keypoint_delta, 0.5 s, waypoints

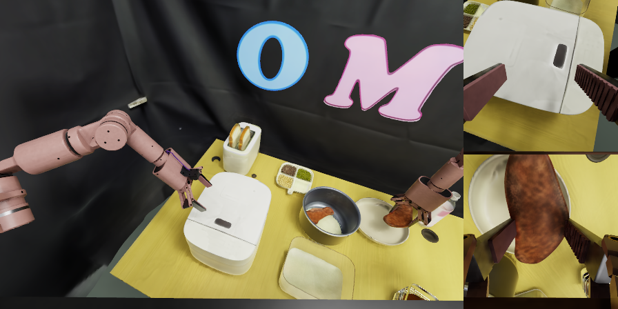R 622 734 404, 0 100 0, 56 0 -83, 59. L -74 578 383, 57 82 -8, -13 -1 -99, 81. Base. Camera 841, 0 71 70, 100 0 0

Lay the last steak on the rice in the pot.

R499449500524500468478500534 L500500500499500496500500505 B500500500
